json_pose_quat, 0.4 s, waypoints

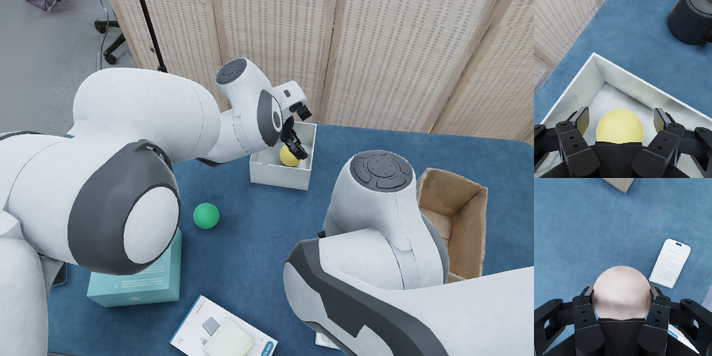R 391 -91 140, 0 0 -100, -95 -32 1, 51. L 736 19 72, 24 -42 -88, -86 -51 1, 73. Camera 155 -2 785, 54 10 -84, 17 -99 -1
{"right": {"position": [0.391, -0.091, 0.140], "rotation": [0.003, 0.812, -0.584, -0.001], "gripper": 0.051}, "left": {"position": [0.736, 0.019, 0.072], "rotation": [0.126, 0.841, -0.481, 0.213], "gripper": 0.073}}

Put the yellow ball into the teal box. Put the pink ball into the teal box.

{"right": {"position": [0.439, -0.066, 0.142], "rotation": [0.002, 0.868, -0.496, 0.000], "gripper": 0.011}, "left": {"position": [0.683, 0.064, 0.124], "rotation": [0.100, 0.827, -0.526, 0.170]}}
